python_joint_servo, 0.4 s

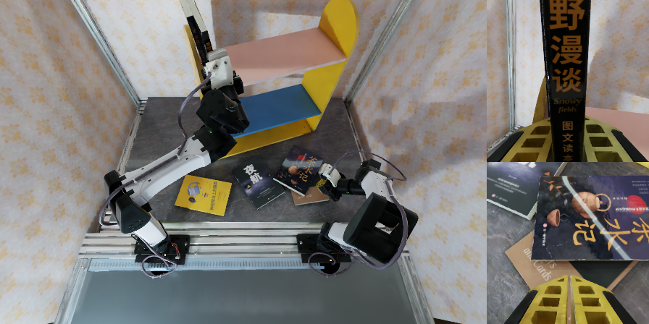R joints -33 74 37 -52 -42 -89, 212 -310 70, 36 55 -75, 83 -55 -1, 0. L joints -49 96 95 33 -71 22, 370 76 501, 92 34 18, 32 -94 14, 13. Camera -112 1 854, 48 0 -87, -1 -100 0
right.servo_j([-0.583, 1.292, 0.641, -0.914, -0.726, -1.559])
right.gripper.move(0.000)
left.servo_j([-0.860, 1.675, 1.652, 0.584, -1.236, 0.390])
left.gripper.move(0.013)

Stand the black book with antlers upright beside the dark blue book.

left.servo_j([-0.854, 1.660, 1.626, 0.523, -1.234, 0.318])
left.gripper.move(0.044)
